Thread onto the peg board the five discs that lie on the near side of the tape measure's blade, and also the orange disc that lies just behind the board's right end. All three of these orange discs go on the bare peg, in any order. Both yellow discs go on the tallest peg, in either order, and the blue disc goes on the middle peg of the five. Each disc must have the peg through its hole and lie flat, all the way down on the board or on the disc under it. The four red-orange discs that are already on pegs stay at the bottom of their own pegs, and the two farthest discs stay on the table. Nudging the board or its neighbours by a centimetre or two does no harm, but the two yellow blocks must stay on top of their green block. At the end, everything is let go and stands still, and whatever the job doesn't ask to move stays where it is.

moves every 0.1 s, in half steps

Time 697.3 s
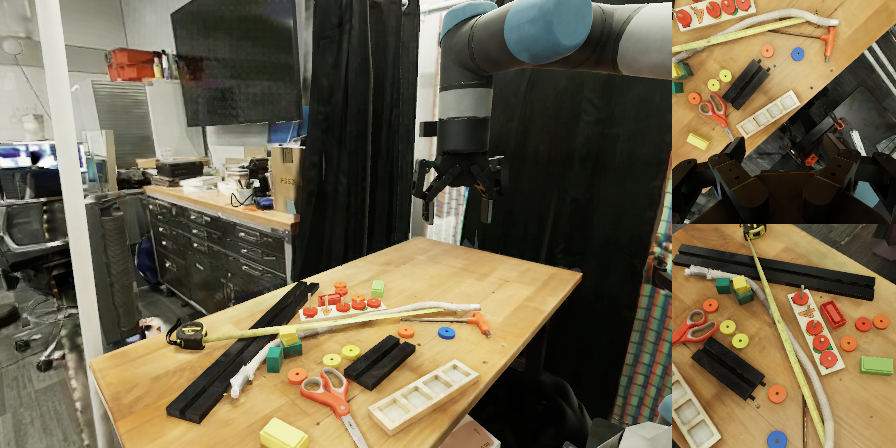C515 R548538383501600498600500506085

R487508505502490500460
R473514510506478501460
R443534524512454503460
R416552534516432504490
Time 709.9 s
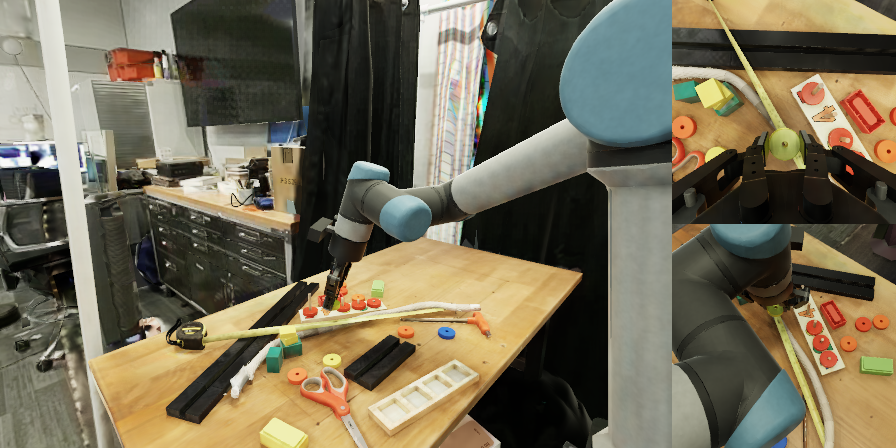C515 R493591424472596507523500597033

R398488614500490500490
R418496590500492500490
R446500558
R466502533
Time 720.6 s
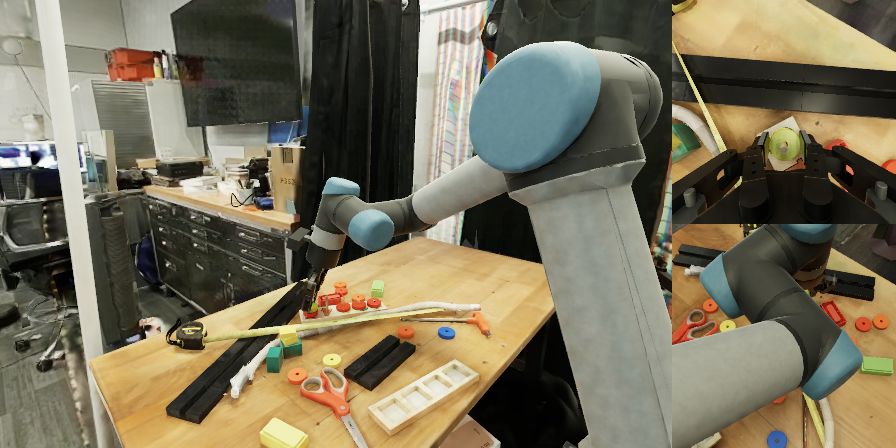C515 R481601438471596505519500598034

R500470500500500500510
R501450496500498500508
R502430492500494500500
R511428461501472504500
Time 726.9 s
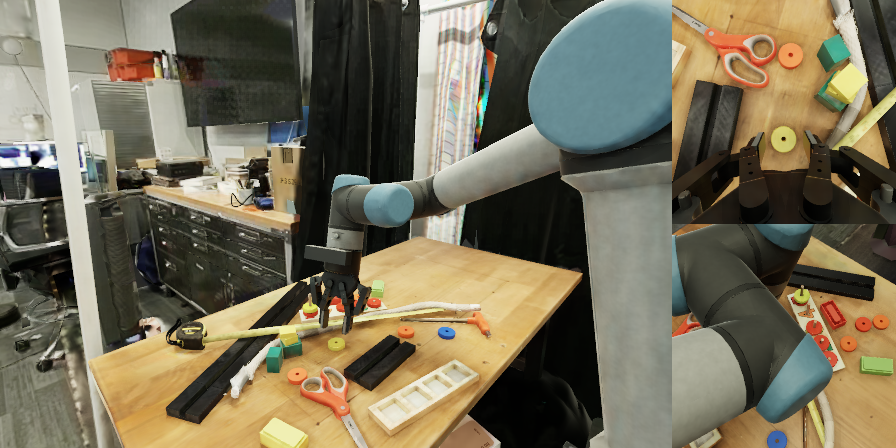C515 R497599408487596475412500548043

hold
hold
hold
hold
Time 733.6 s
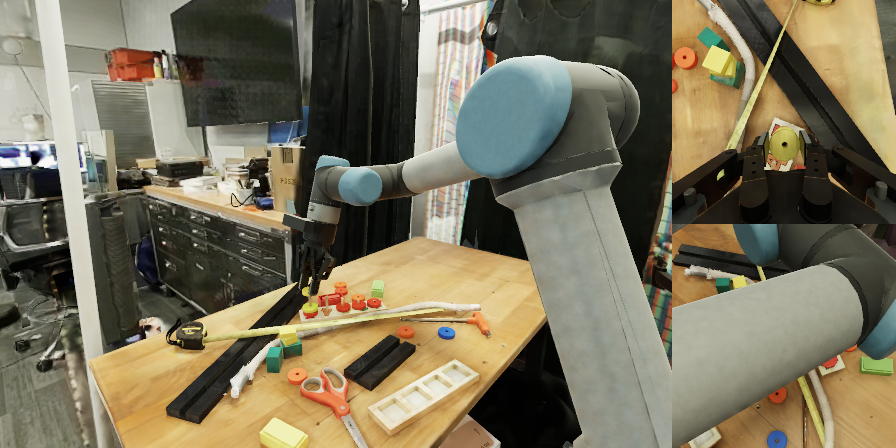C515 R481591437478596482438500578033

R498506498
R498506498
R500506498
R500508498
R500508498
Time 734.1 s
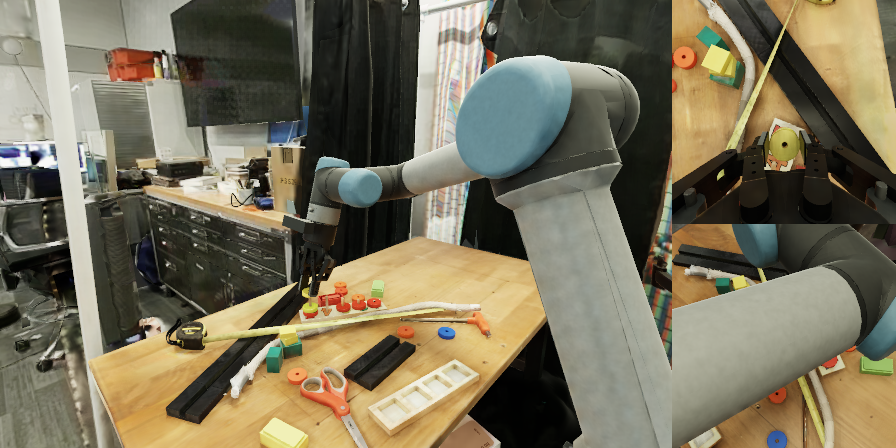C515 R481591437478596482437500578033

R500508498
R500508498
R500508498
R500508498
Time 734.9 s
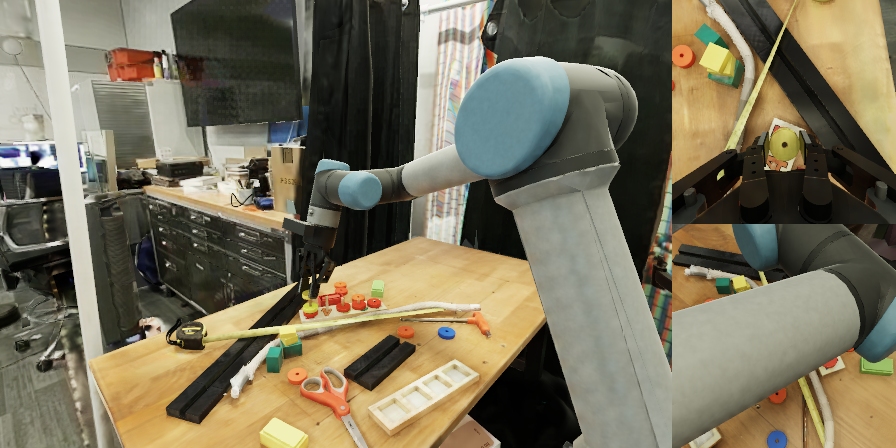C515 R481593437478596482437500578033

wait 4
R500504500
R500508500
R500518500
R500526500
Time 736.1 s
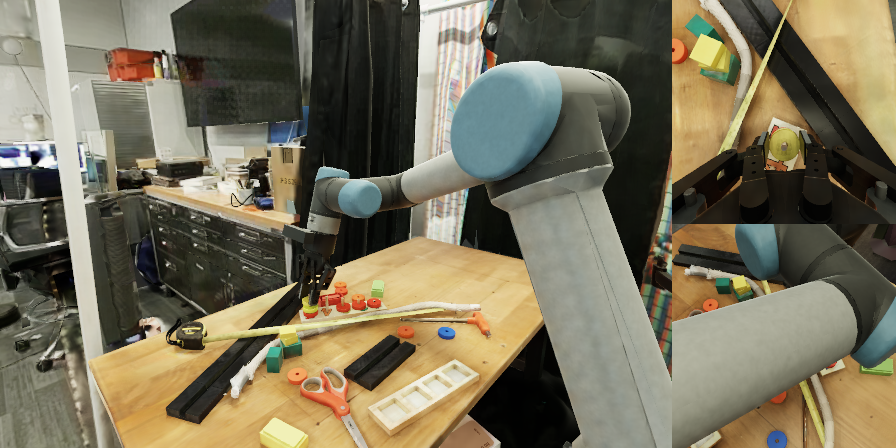C515 R481597437478596482437500578033

R500514500
R500508500
R500506498
R500504498
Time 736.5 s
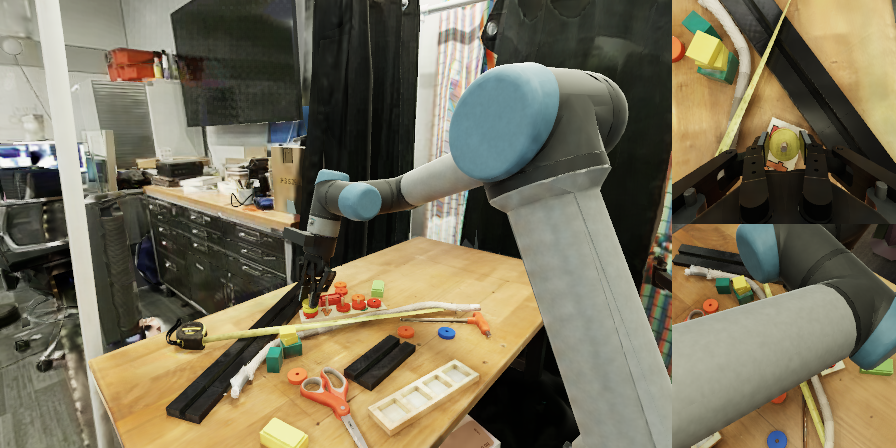C515 R481598437478596482437500578033

hold
hold
hold
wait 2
R500498500502500498514
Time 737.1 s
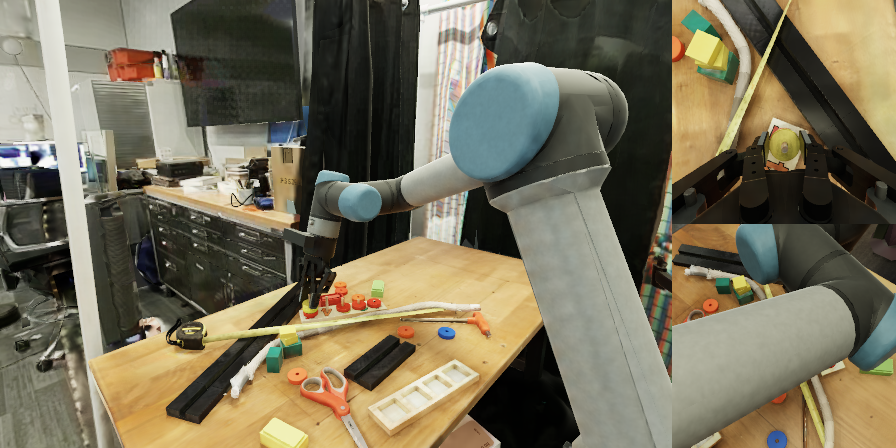C515 R481599437478596482437500578033

R500498500502500498510
R500486500502500500510
R500474500500500500510
R509456498500500500508
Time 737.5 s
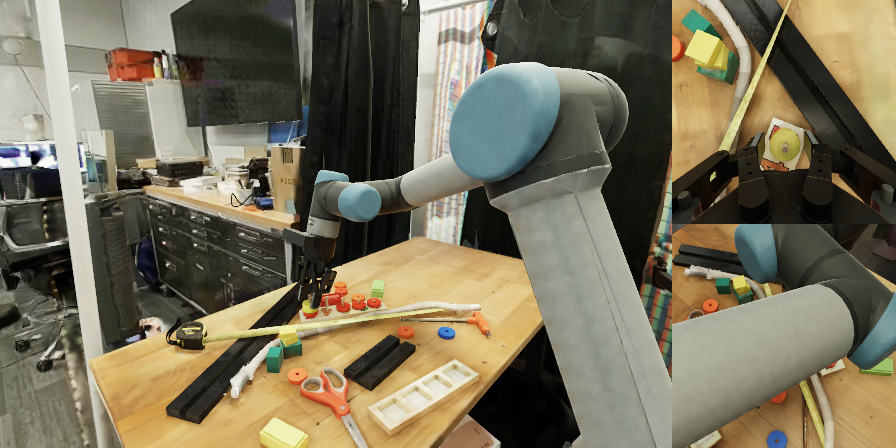C515 R481598436479596483437500578043

R519442496
R554442488505496497500
R586446482508494494500
R627460471510492490500
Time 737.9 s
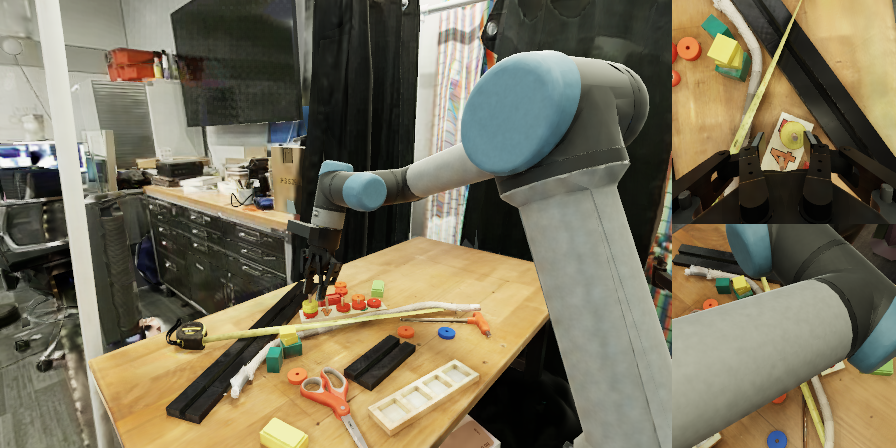C515 R486593435480597483437501577043

R658472464511490488500
R686482456513488487500
R704488452514486485500
R713492447516484485500
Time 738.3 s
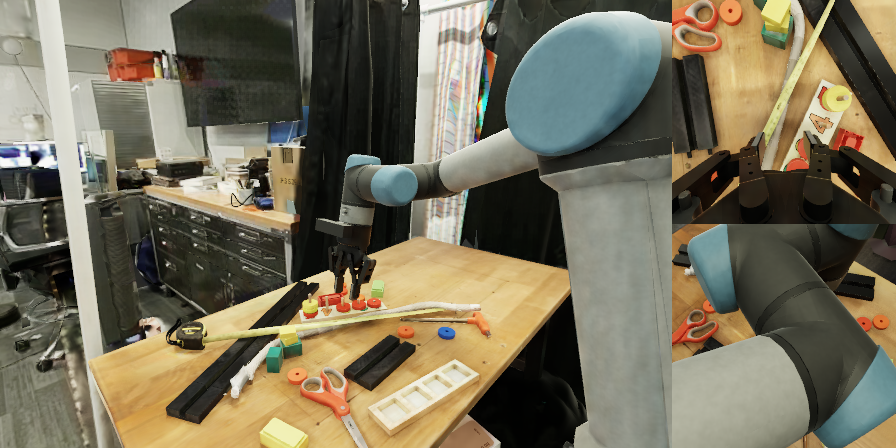C515 R507591430487598487433501574043

R717494446516484485500
R711494447516484485500
R704496450516486485500
R689502454515486487500
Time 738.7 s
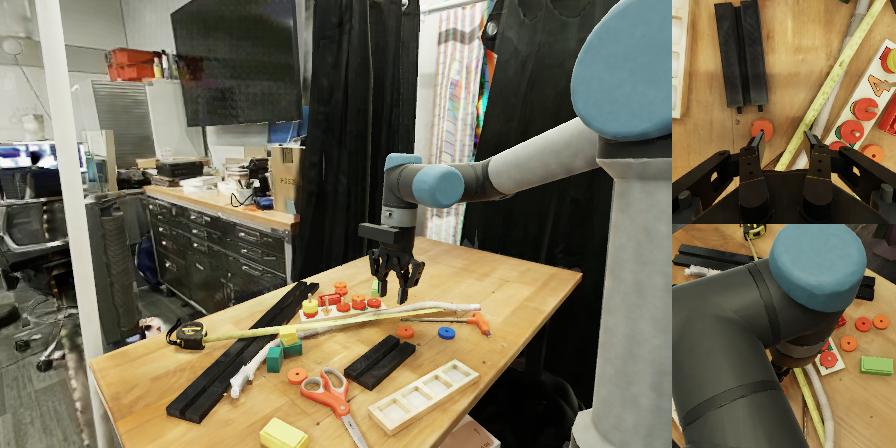C515 R532590424494600493428501570043

R674510457515488489500
R648524464512490490500
R628534467510490492500
R598542475508492494500
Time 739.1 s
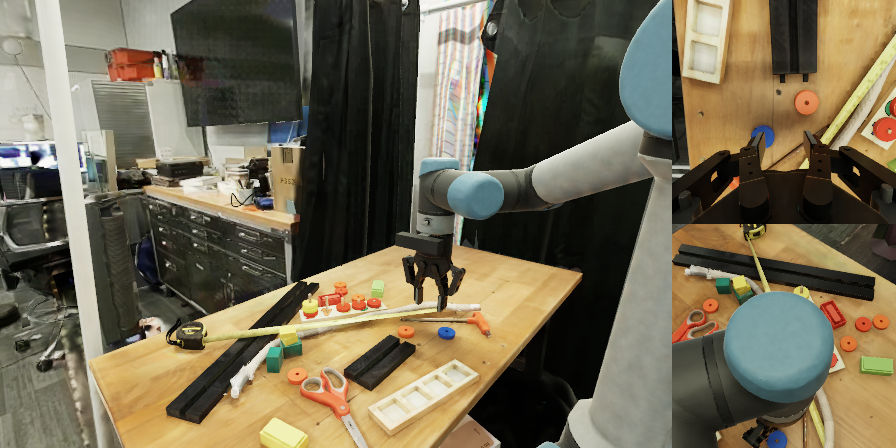C515 R551593419498600498425500566043

R576544482507494495500
R550538489505496497500
R530530492
R517518498
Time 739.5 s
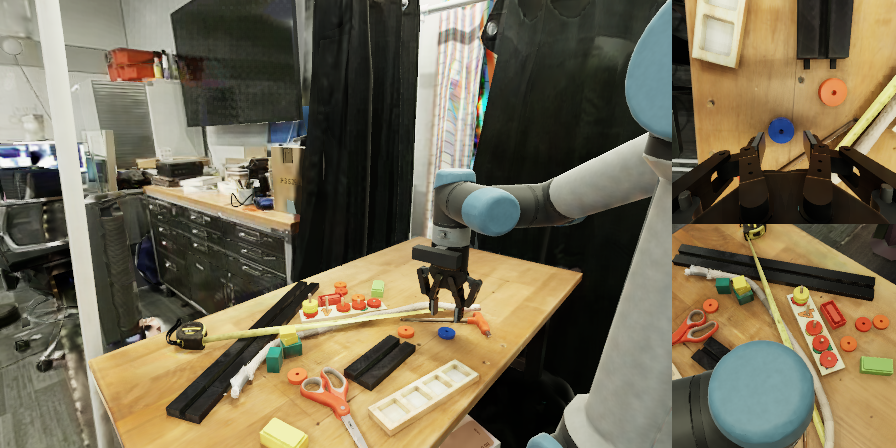C515 R557598418500600499424500565043

R509510498
R506502501
R504500501
hold
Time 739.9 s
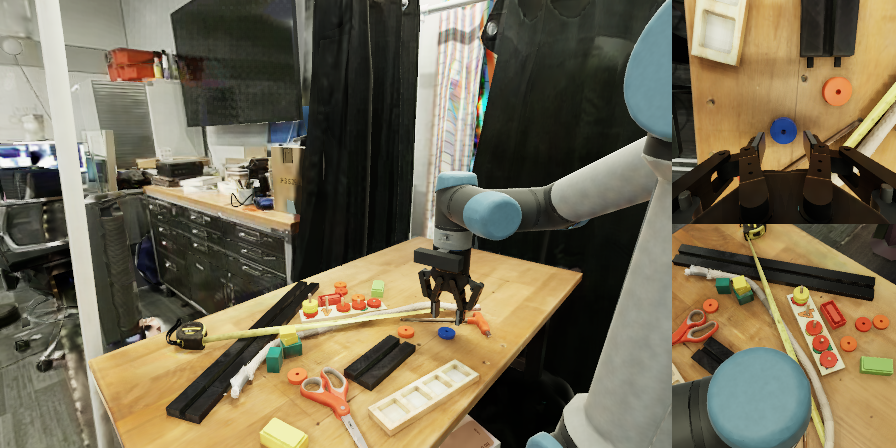C515 R558599417500600500424500564043

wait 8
R498508500
R500516500
R500528500
R500540500
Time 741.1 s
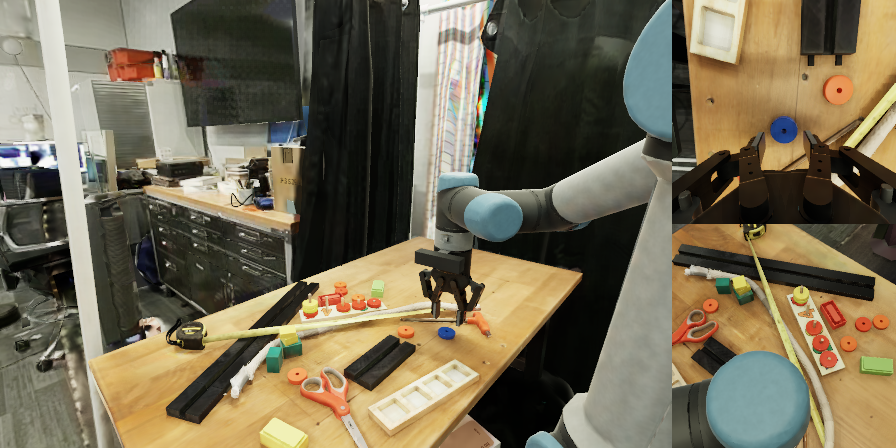C515 R559600418500600500424500564043

R500544500
R500546500
R500540500
R500534500
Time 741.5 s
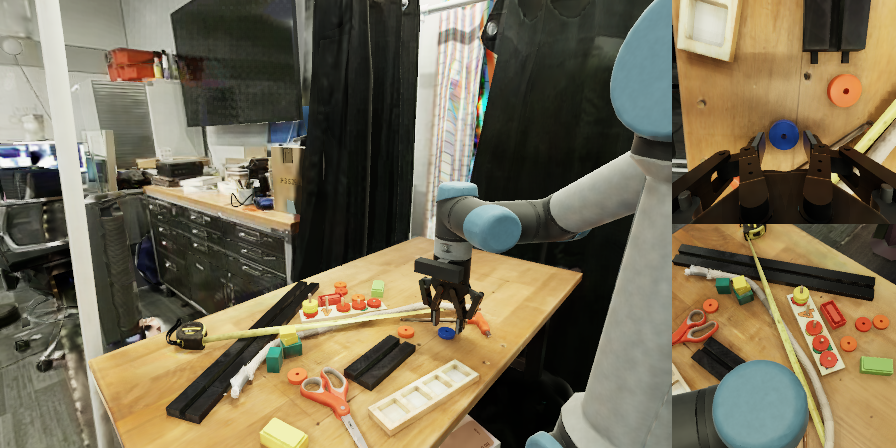C515 R559605418500600500424500564043

R500524500
R500518500
R500512500
R500508498
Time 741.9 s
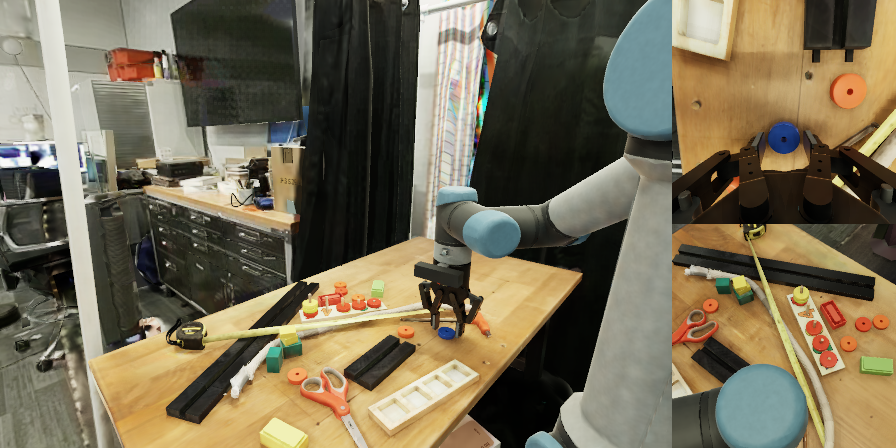C515 R559607418500600501424500564043

R500506498
R500506498
R500504500
hold
hold
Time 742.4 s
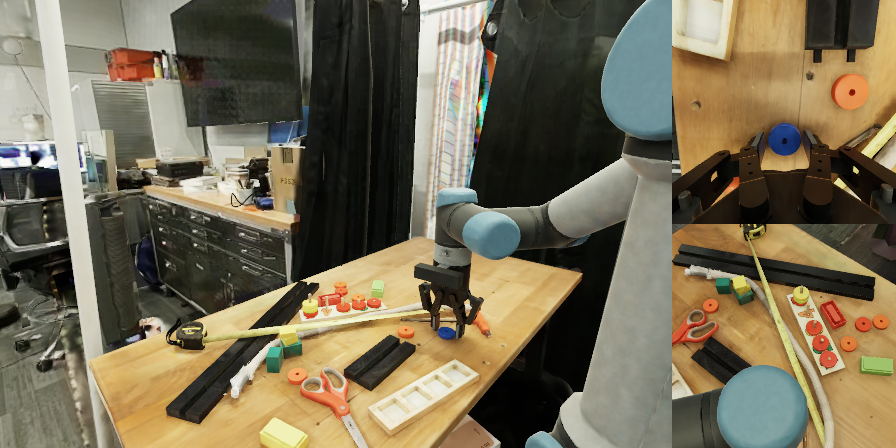C515 R559608418500600500424500564043

hold
hold
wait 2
R500498500500500500460
R500498500500500500460
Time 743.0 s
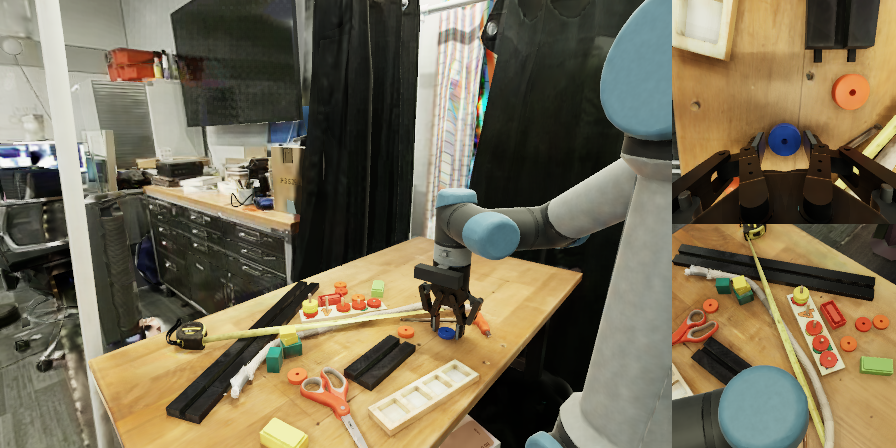C515 R559608418500600500424500564043

R500498500500500500460
hold
R500500500500500500467
R500500500500500500467
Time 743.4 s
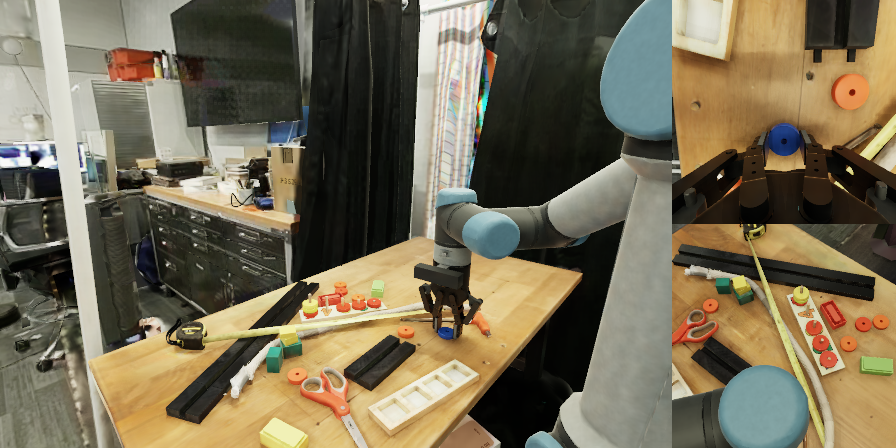C515 R559608418500600500424500564033

R500484500500500500467
R500470500
R495448503
R491430504
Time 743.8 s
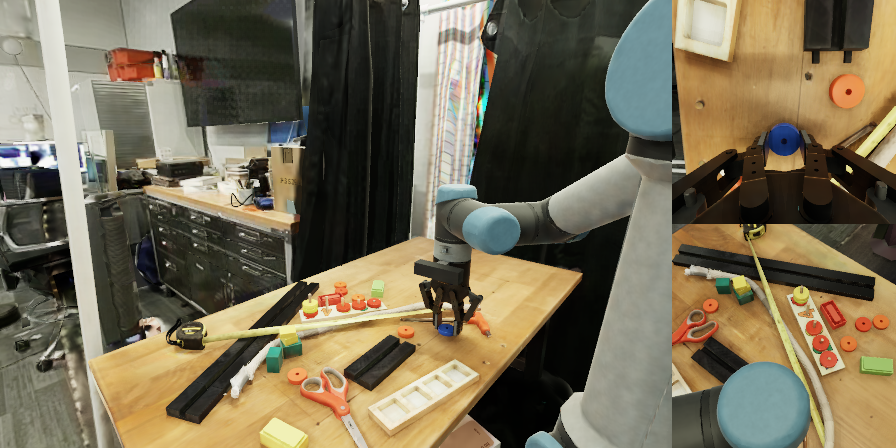C515 R559606418500600500424500564033

R455430519502506500490
R421436533502508500490
R373454553502514500490
R335472569500516500490
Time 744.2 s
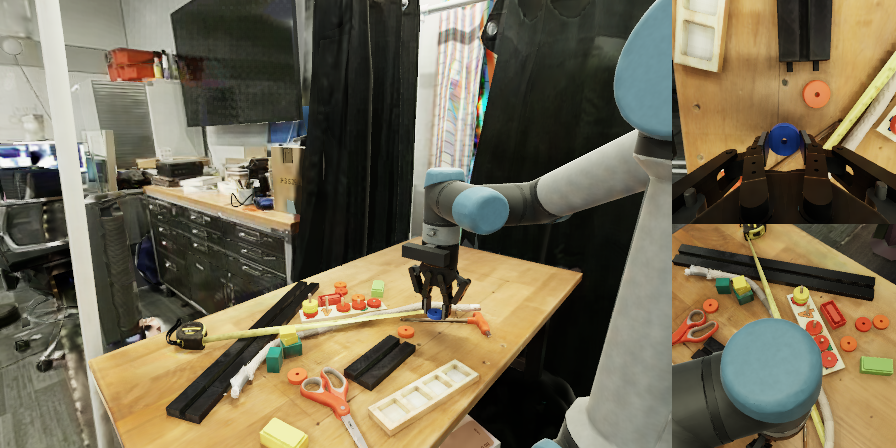C515 R553598420500600500425500566033

R307486582500518500490
R289494590500520500490
R290500588500520500490
R294502585500520500490
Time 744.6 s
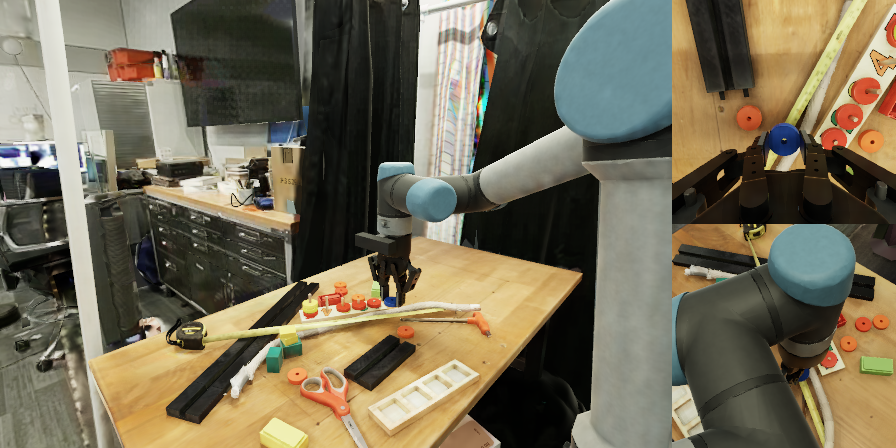C515 R530595431500600500430500572033

R317504574498518500490
R340506564498516500490
R378506548498512500490
R408506535500508500490
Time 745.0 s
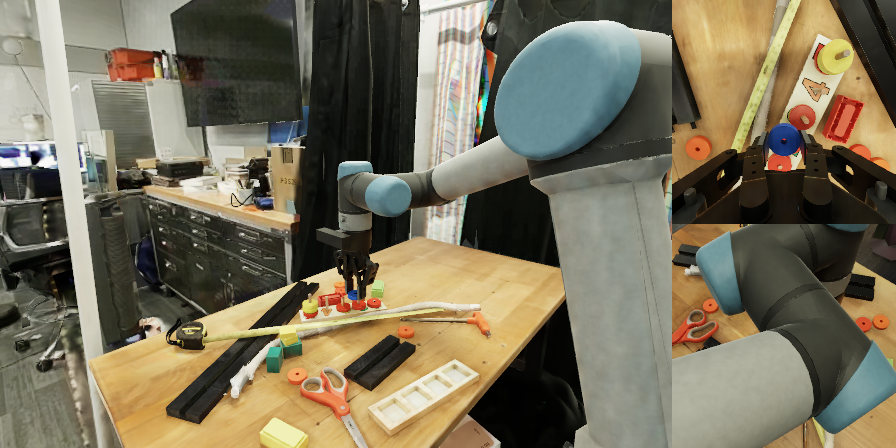C515 R508595440500600500436500577033

R442506522
R464506512
R480504506
R489504502
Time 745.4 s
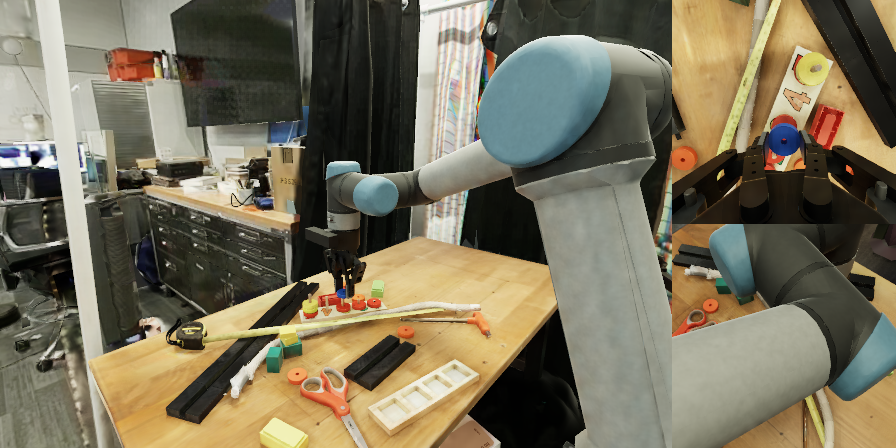C515 R502595443500600501437499578033

R494504499
R496504499
R498504498
R498504500
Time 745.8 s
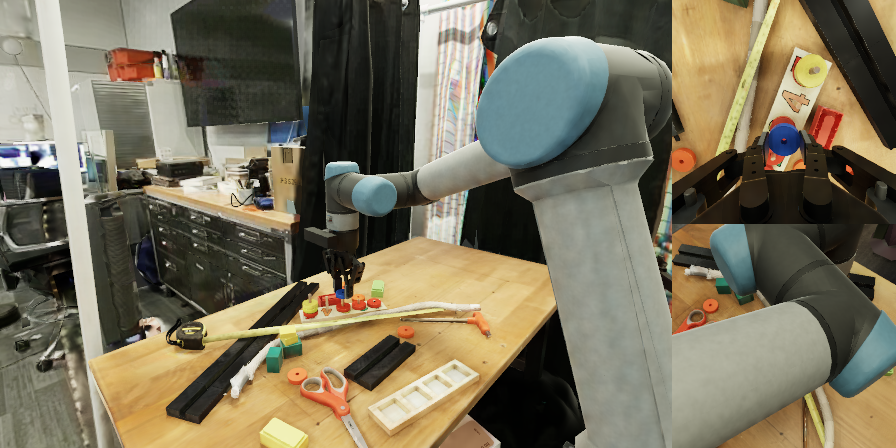C515 R502596443500600500437499578033

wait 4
R502500500
R500502498
hold
R500504498
R500504498
R500506498
R500506498
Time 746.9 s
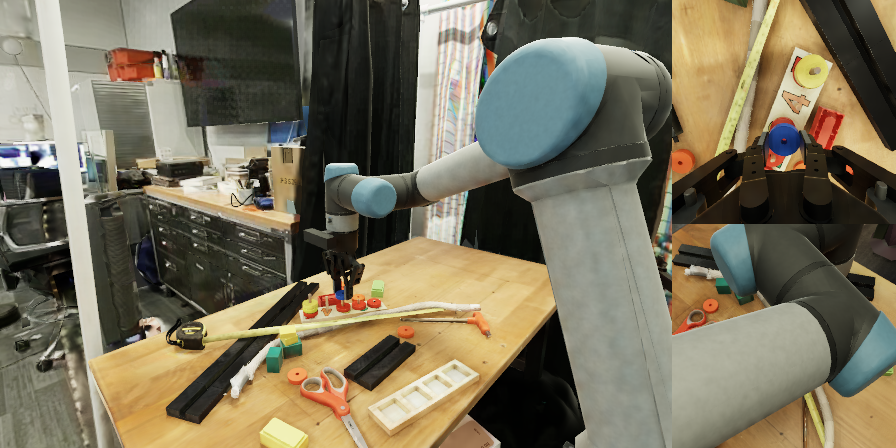C515 R502596443500600500437500578033

R500508498
R500508498
R500508498
R500508498
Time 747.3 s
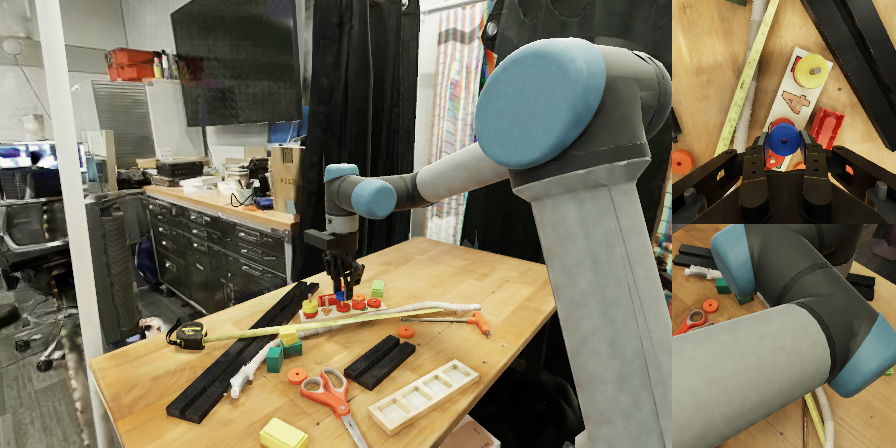C515 R502597443500600500437499578033

R502508498
R502508498
R500508498
R500506498
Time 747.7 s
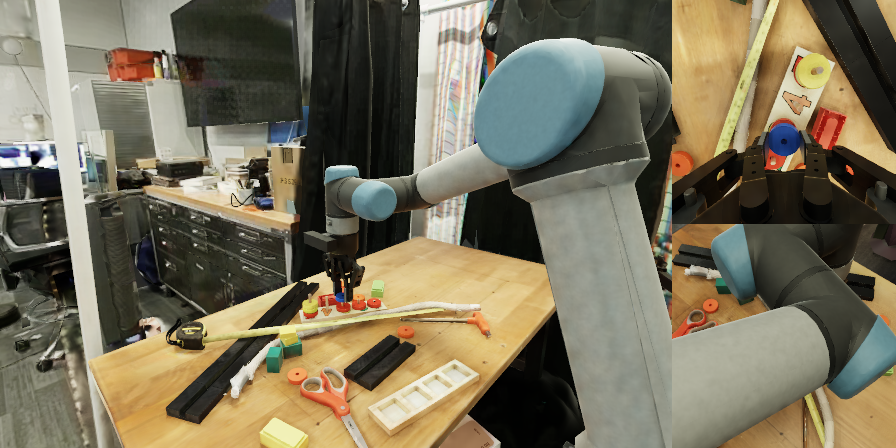C515 R502598442500600500437500578033

R500506500
R500504500
R500504500
hold
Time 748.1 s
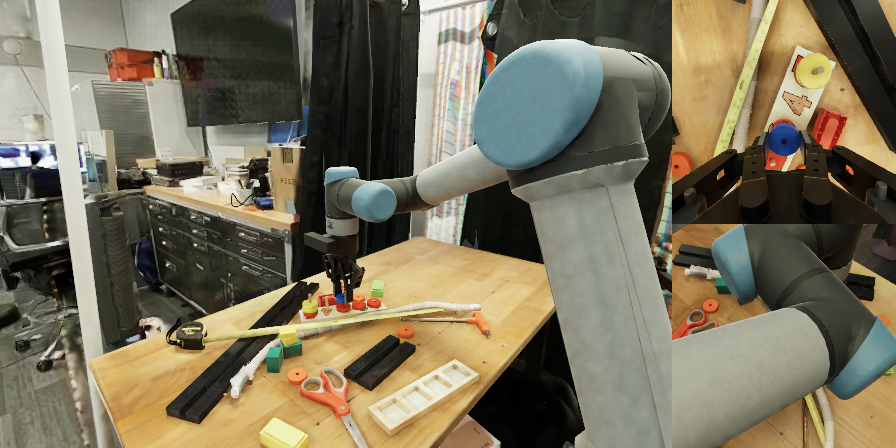C515 R502599442500600500437500578033

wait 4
R500504500
R500508500
R500514500
R500520500
R500518500
R500516500
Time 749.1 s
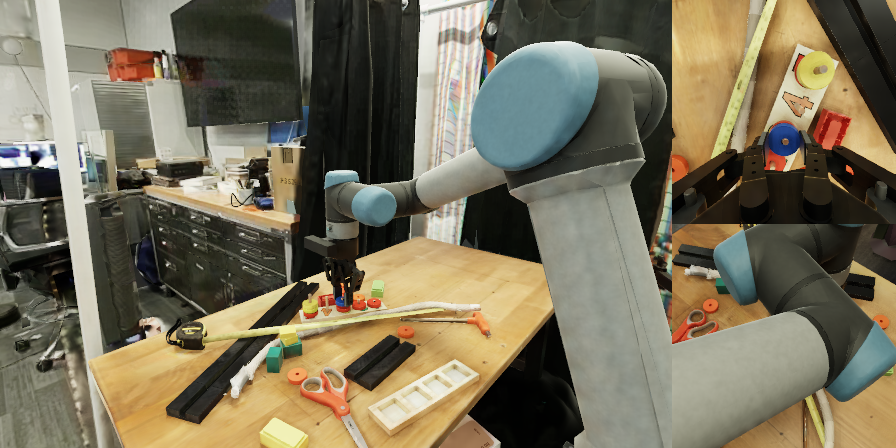C515 R502601442500600500437500578033

R500512500
R500508500
R500504500
hold
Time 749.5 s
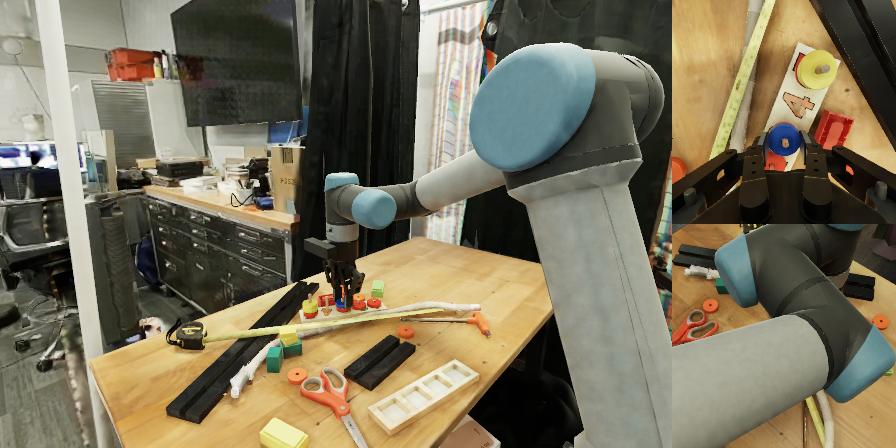C515 R502602442500600500437500578033

hold
hold
R500500500498500500514
R500498500498500500510
R500488500498500500510
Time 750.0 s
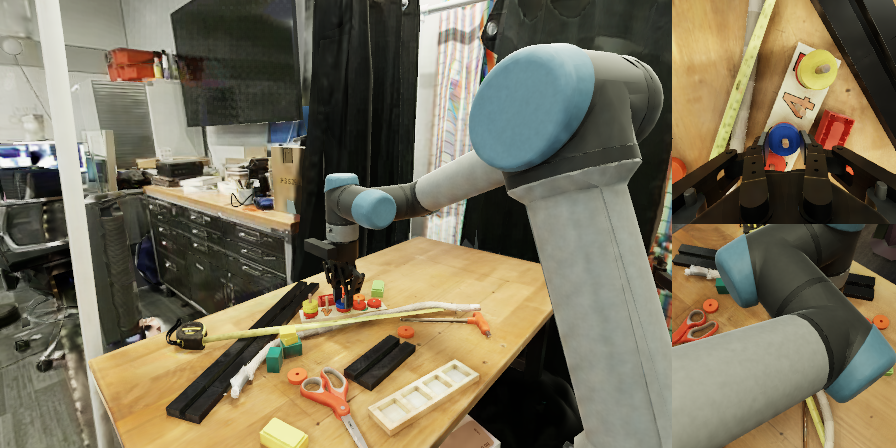C515 R502602442500600500437500578033

R500476502500500500510
R504460499500496500508
R512448494500494500500
R543446475500474502500
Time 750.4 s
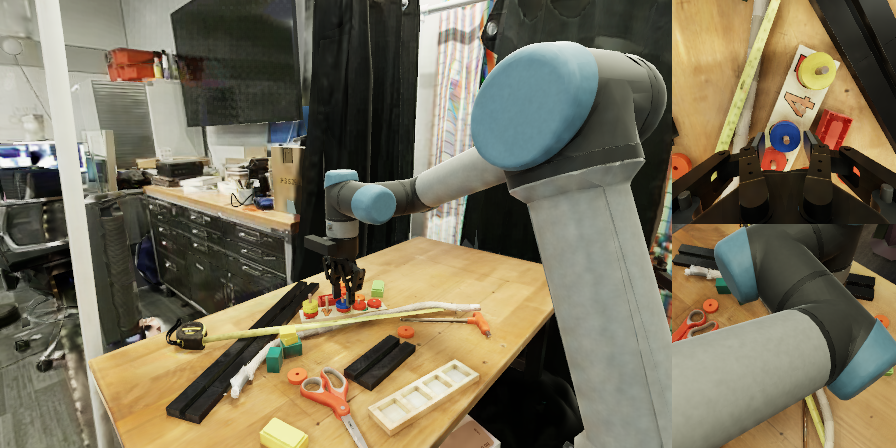C515 R502599442500600499436501577043

R574450455500454502500
R610462430499430504500
R637476410497412505500
R650494400495404505500
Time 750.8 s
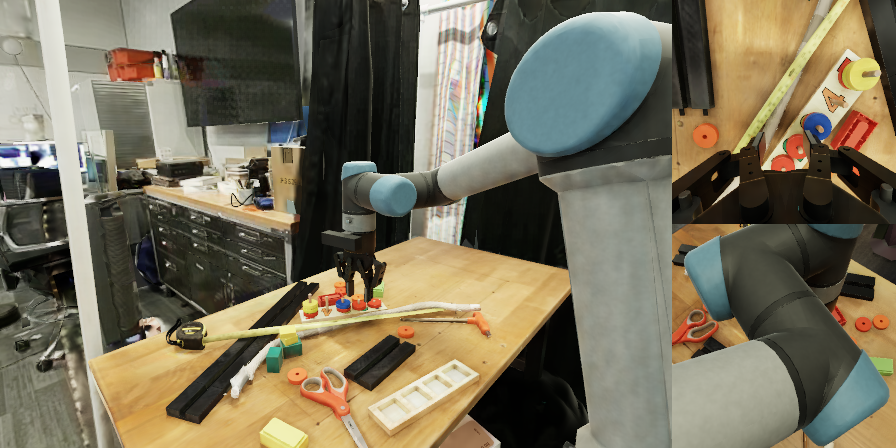C515 R514595435500600498419501559042

R652508397495402505500
R638518408495414503500
R620526420497424503500
R587524442500444502500
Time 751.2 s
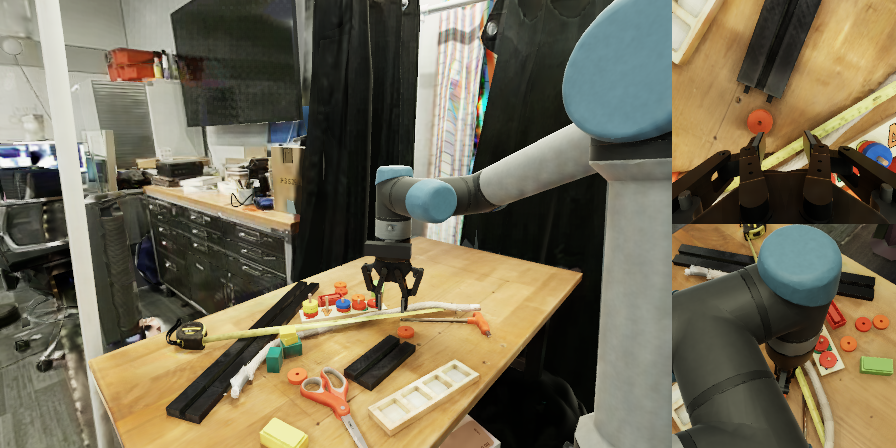C515 R530597423500600495403501525042

R560520460500462502500
R536512477500476502500
R521504488500488500500
R512500494502494500500
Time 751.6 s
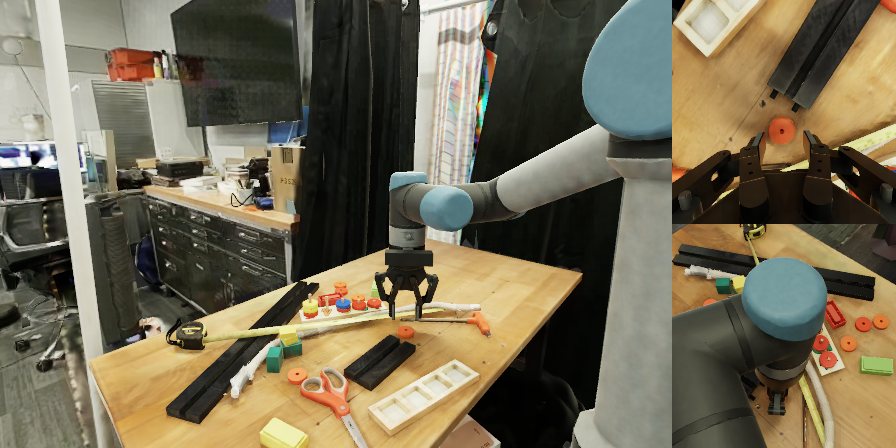C515 R536599420500600494401500513042

R507496497
R504496499
R502494500
R502496500
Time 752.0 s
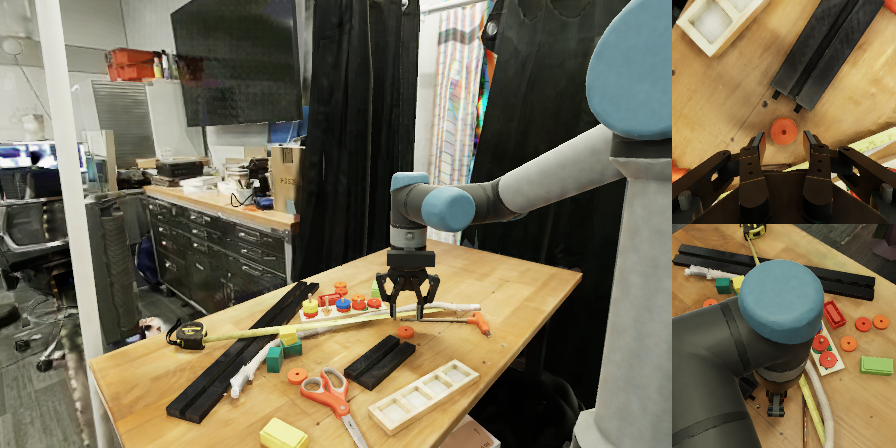C515 R536599419500600495401500512042

R502496500
hold
hold
hold
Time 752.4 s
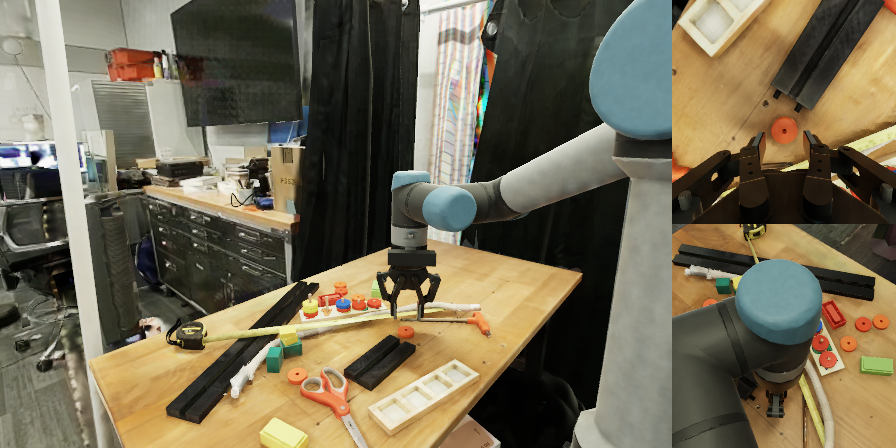C515 R536599419499600495401500512042

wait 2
R498510500
R498516500
R500530502
R500540500
R500546500
